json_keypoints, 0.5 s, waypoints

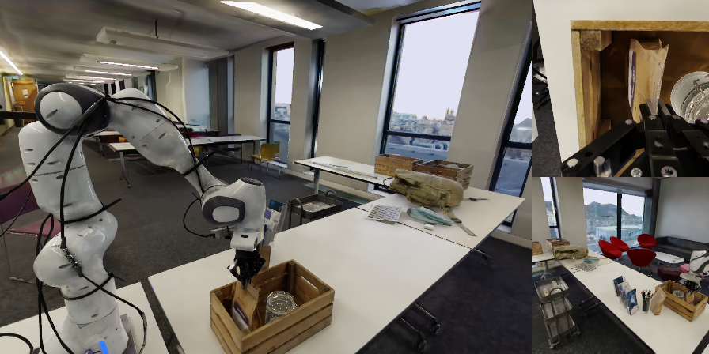R 390 -151 178, -4 1 -100, 100 -1 -4, 5. Camera 14 -739 717, 58 77 -26, 80 -59 3
{"arm": {"points": [395.3, -152.0, 298.3, 377.6, -150.5, 179.0, 402.6, -150.8, 177.9]}}

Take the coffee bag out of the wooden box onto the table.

{"arm": {"points": [386.6, -149.3, 457.8, 371.5, -148.8, 338.3, 391.9, -148.2, 337.5]}}
